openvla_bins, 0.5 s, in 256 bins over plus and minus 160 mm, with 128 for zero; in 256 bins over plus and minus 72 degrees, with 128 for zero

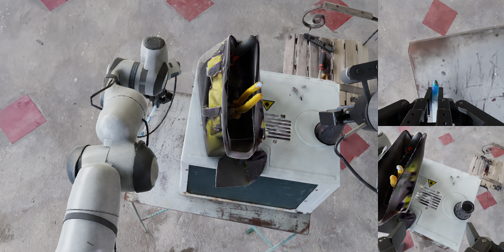R 335 -32 915, -12 -4 99, 97 -21 11, 88. L -124 -86 1581, -3 48 88, 94 32 -14, 12. Camera 1438, 0 -41 -91

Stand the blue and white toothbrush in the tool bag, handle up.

128 128 128 128 128 128 255 128 117 107 128 128 128 0
